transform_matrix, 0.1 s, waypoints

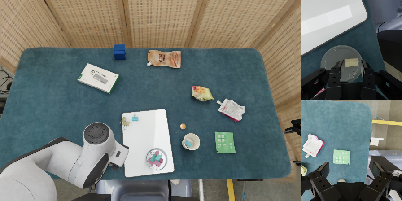R 299 -485 302, 0 0 -100, -100 -8 0, 85. L 253 142 47, -17 8 -98, -92 36 18, 34. Camera 218 -25 869, 36 -1 -93, 3 -100 2
right matrix: 0.080 -0.997 -0.002 0.299 -0.997 -0.080 0.005 -0.485 -0.005 0.001 -1.000 0.302; gripper: 0.085
left matrix: -0.365 -0.916 -0.165 0.253 -0.931 0.357 0.076 0.142 -0.011 0.182 -0.983 0.047; gripper: 0.034

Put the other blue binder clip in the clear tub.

right matrix: 0.082 -0.997 0.000 0.299 -0.997 -0.082 0.001 -0.486 -0.001 0.000 -1.000 0.302
left matrix: -0.610 -0.787 -0.096 0.304 -0.793 0.605 0.073 0.113 0.001 0.120 -0.993 0.137
